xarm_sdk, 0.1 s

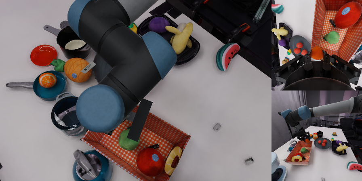R 756 99 147, -28 -26 -92, 84 40 -37, 40. Camera 884 314 753, -29 -34 -89, -75 66 0
arm.set_servo_cartesian([756.2, 98.5, 146.8, -158.2, 6.0, 118.0])
arm.set_gripper_position(396)

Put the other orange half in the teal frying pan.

arm.set_servo_cartesian([759.2, 92.6, 211.0, -159.6, 1.6, 141.0])
arm.set_gripper_position(3)
